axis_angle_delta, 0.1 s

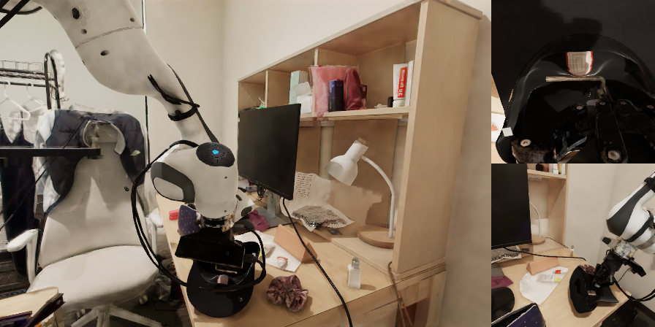R 497 40 72, 22 41 -88, -76 64 10, 4. Camera 225 -489 418, 55 82 -14, 83 -56 2

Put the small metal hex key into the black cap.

position: 2.0 2.2 -2.0; rotation: 0.66 -0.75 -0.04 1.8; gripper: 0.0
